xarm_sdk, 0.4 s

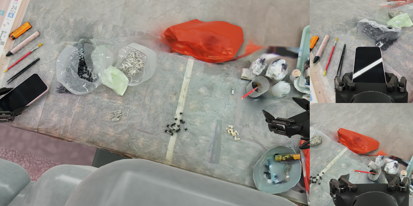R 358 -275 238, 50 37 -78, 61 -79 0, 88. L 224 481 24, 62 -45 -64, -58 -82 1, 77. Camera 112 -6 1099, 19 5 -98, 26 -97 0
right.set_servo_cartesian([358.1, -275.3, 237.5, 179.7, -38.4, 37.5])
right.set_gripper_position(840)
left.set_servo_cartesian([223.9, 481.4, 24.3, 179.2, -50.1, -34.7])
left.set_gripper_position(731)

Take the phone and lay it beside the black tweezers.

right.set_servo_cartesian([359.3, -307.3, 239.2, 180.0, -38.3, 34.6])
right.set_gripper_position(850)
left.set_servo_cartesian([223.2, 488.5, 6.0, 179.8, -49.8, -34.9])
left.set_gripper_position(346)
